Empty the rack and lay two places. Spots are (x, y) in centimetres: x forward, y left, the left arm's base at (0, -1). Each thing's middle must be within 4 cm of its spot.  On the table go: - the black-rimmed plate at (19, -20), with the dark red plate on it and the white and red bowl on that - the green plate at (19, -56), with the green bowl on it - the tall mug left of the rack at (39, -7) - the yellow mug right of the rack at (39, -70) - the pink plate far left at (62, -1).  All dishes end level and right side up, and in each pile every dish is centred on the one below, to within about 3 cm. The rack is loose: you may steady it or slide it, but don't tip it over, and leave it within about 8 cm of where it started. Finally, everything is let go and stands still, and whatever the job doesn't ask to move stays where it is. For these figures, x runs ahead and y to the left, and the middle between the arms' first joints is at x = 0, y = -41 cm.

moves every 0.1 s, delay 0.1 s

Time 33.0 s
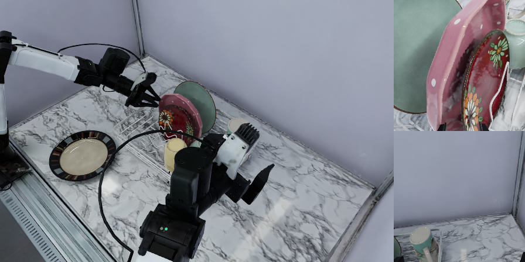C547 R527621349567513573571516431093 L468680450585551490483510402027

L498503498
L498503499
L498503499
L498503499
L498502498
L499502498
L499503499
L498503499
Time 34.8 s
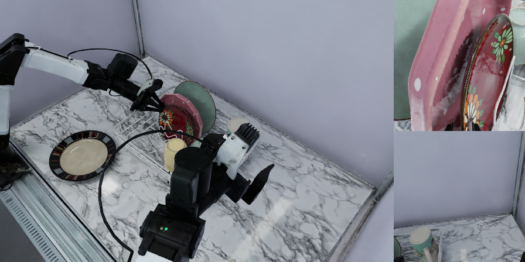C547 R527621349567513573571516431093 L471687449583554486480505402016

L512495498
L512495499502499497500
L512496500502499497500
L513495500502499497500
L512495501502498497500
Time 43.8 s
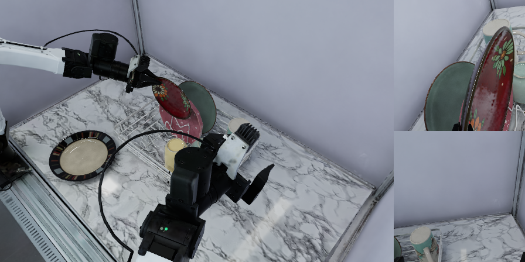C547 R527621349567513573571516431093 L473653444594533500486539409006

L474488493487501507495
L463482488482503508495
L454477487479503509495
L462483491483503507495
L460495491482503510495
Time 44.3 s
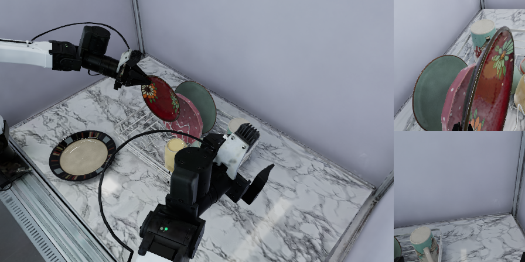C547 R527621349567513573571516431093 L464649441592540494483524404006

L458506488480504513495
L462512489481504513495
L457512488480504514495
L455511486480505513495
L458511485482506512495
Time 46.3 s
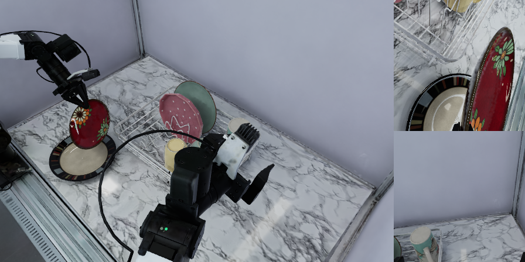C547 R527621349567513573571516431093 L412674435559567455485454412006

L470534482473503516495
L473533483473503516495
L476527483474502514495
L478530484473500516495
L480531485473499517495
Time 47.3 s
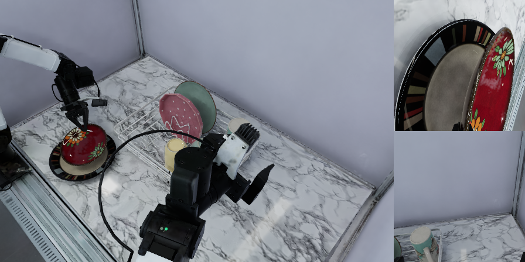C547 R527621349567513573571516431093 L402702435537566435504429430006

L492511490485498507495
L492508490486498506495
L491507489486498507495
L490506488486498506495
L490504488486498506495
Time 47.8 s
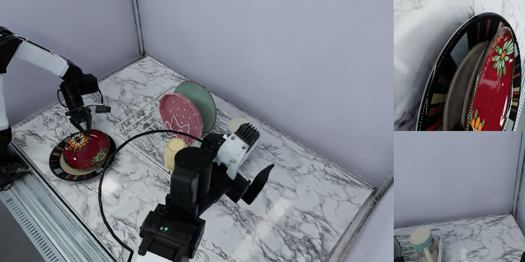C547 R527621349567513573571516431093 L403708436536565433506427432006

L489504487486498506495
L489505487487498506495
L489506487487498506495
L489506487488499506495
L488506487489499506495
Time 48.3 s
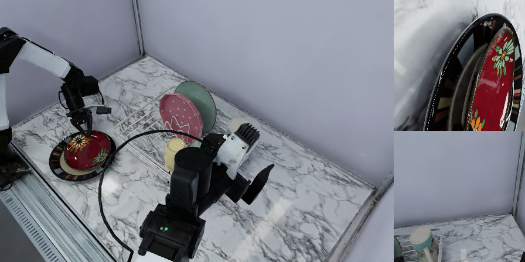C547 R527621349567513573571516431093 L403710436536563432507425434006

L488505488489499506495
L488505488490499506495
L488504489490499506495
L488504489490499506495
L488503489491500506495
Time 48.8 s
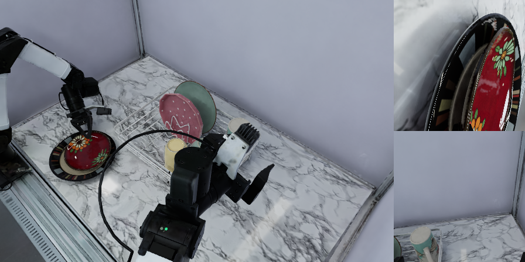C547 R527621349567513573571516431093 L403711436537562430508423436006

L489501490493501505495
L491499492496501504495
L492499494497501504495
L494499495497501503495
L496498497498500502495
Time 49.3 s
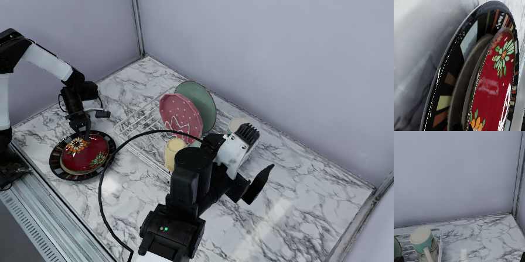C547 R527621349567513573571516431093 L401712434536559427510420440005

L498499498
L499498500
hold
L501498501
L501498501
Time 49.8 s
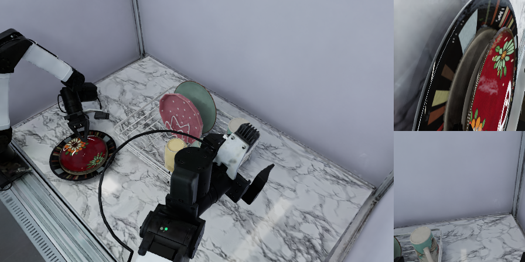C547 R527621349567513573571516431093 L400712433534558426512420442005

L502498501
L502498501
L502499501
L502499501
L501499501
L501499501500500500514
L501499501500500500512
L501499501500500500511
L501504504504501500500
L501504504504501500500
L501504504504501500500
L500502507504501500500
L499500509504501499500
L497494514504501499500
L495488519504501499500
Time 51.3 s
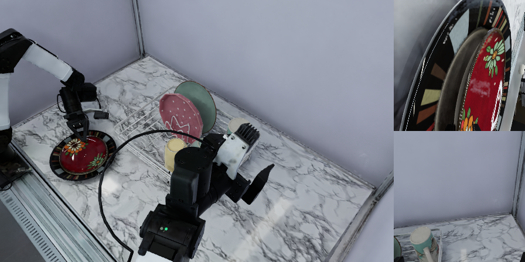C547 R527621349567513573571516431093 L400710432535556425513418445016

L498479522506502498500
L501471519508504497500
L510462511512506497500
L518454504515507497500
L525452498519507497500
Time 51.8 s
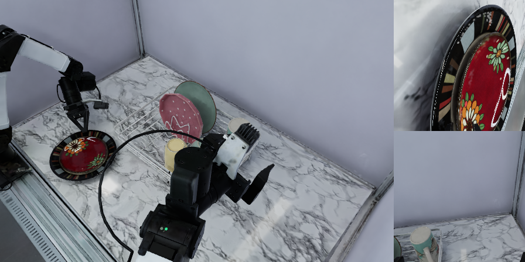C547 R527621349567513573571516431093 L400705441533565432511426434016

L531454494520508497500
L532459493521507498500
L533463496522506498500
L534466498523505498500
L536467500524505496500
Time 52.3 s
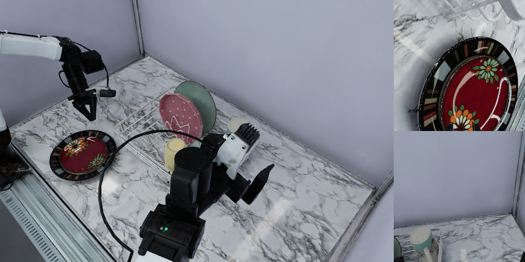C547 R527621349567513573571516431093 L411690441529582450498448414017

L538467502525505495500
L539468502525506494500
L540469502526506493500
L541470502526506492500
L541473502526506493500
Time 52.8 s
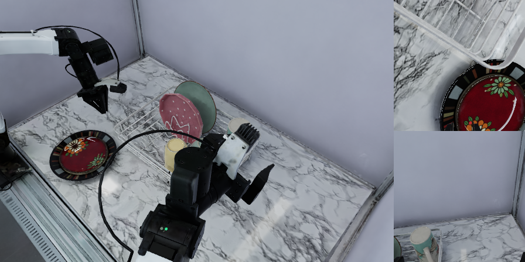C547 R527621349567513573571516431093 L424680440528593475486478403017

L542475502526506492500
L544479503527506493500
L545485503527506493500
L547487503527506494500
L548486503527506493500
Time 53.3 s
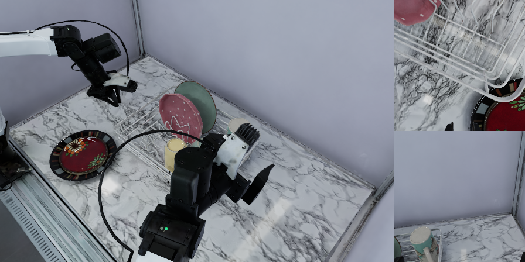C547 R527621349567513573571516431093 L437672440533594503476512404017

L550484503528507492500
L550484502529508491500
L551485501529508491500
L552485501529508491500
L553485501530507491500
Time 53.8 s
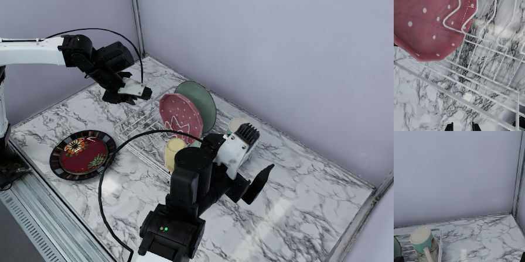C547 R527621349567513573571516431093 L450669439539588527469539413017

L554484500530507491500
L554485499530507491500
L554484498531506490500
L552485497529506491500
L547485497527505491500
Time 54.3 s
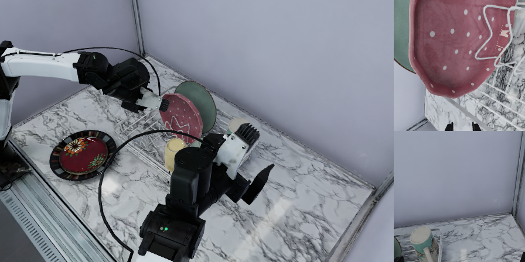C547 R527621349567513573571516431093 L467668439547571552464569437017

L542483497523504491500
L531483497516502492500
L528483497513502492500
L526484495511502493500
L524488493511502493500
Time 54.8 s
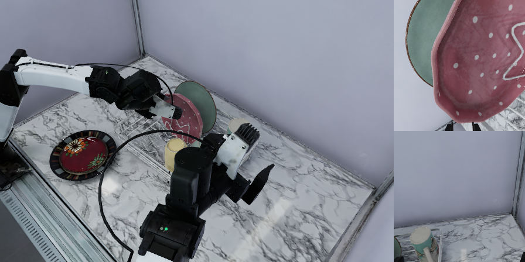C547 R527621349567513573571516431093 L477667439551557565464582456017

L523491492510502494500
L522492491509502494500
L518492492506502495500
L518491492506502494500
L519490492506502494500
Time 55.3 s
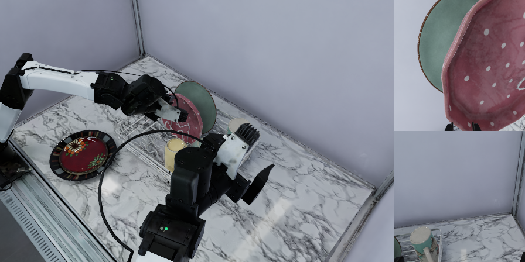C547 R527621349567513573571516431093 L481667439552550569464586465017

L519490491506502494500
L517493490505502495500
L513494491503502495500
L511493491502501495500
L510492492501501495500
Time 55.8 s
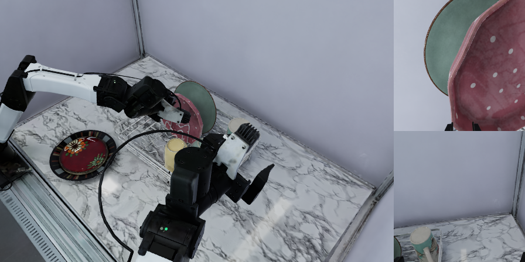C547 R527621349567513573571516431093 L483666439553546571464588469017

L510493492501501495500
L509494492501501495500
L506496495500501497500
L503498498
hold
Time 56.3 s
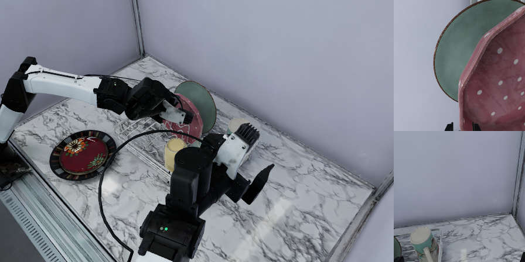C547 R527621349567513573571516431093 L486664437556543571468590471017

hold
hold
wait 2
L502503503500500500508
L505506506500501500508
L508508509500501500505
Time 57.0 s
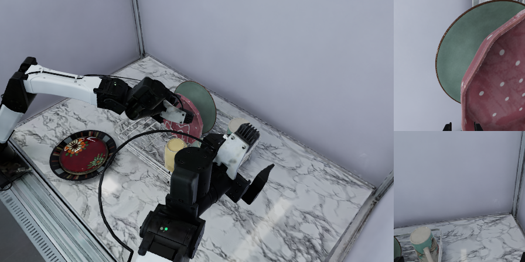C547 R527621349567513573571516431093 L486664437556543571468590471022

L510509511
L509508513
L508506514499502500500
L507504511
L508503509499503499500
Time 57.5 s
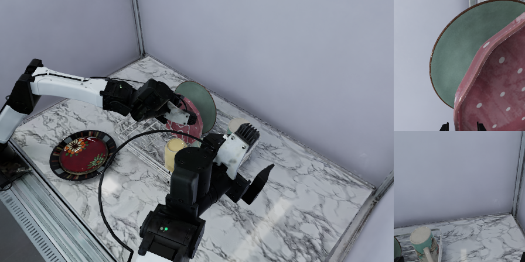C547 R527621349567513573571516431093 L488667439556542571467590472024

L508505508498503499500
L508506508498502499500
L506505508
L505502506
L503501504
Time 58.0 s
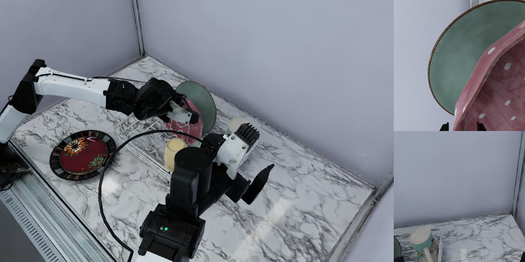C547 R527621349567513573571516431093 L490669442557542570467590472024

L503499503
L502500503
L502500503
L502500503
L501500503
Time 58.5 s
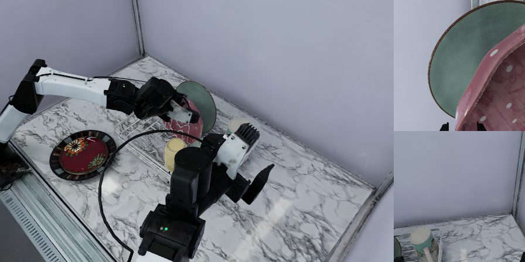C547 R527621349567513573571516431093 L491669442558543570467590472024

hold
hold
hold
hold
hold
L500500499501500500476
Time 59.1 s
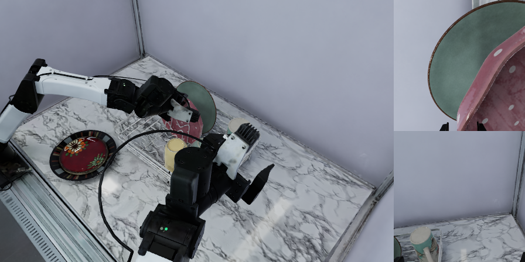C547 R527621349567513573571516431093 L491669443558543569468590471024

L500500499501500500476
L500500499500500500488
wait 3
L498499497502500499498
L496498495504500498498
L492497491507500495498
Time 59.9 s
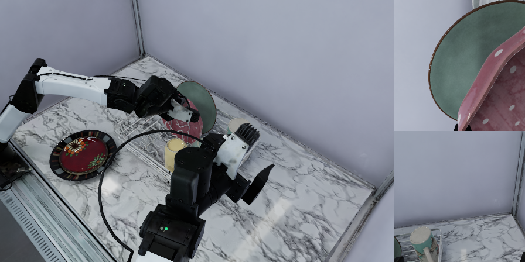C547 R527621349567513573571516431093 L491669443558542569468590472003

L488495488509500493498
L485493487510499491498
L485493486511499491498
L485490486511499491498
L485489486511499491498
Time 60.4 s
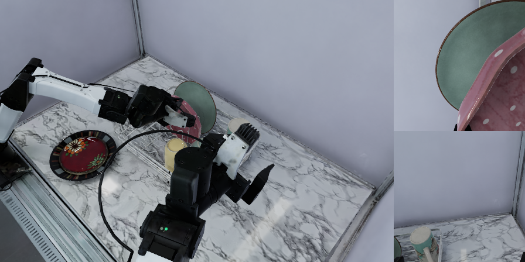C547 R527621349567513573571516431093 L488668440561531573475595480003

L486485487511500491498
L486480488510500491498
L489474491508500493498
L490469493505500494498
L491463495504499496498
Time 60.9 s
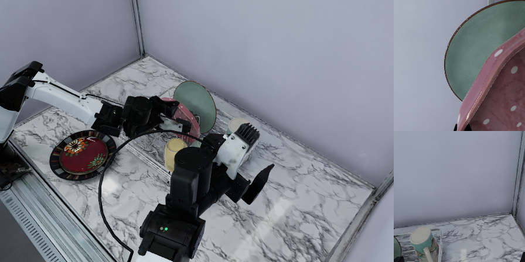C547 R527621349567513573571516431093 L485668436563517575484598491003

L491457495504499496498
L492451496504499496498
L493444497504499496498
L495435499504499496498
L496426501503499495498
L494429503502499492498
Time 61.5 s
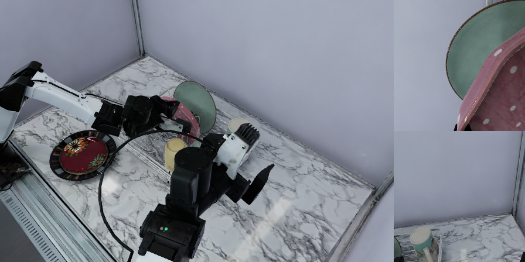C547 R527621349567513573571516431093 L486666435563518575479598494003

L492420502501498490498
L491430500500499490498
L491420501500499490498
L490427501500499489498
L488425500500499489498
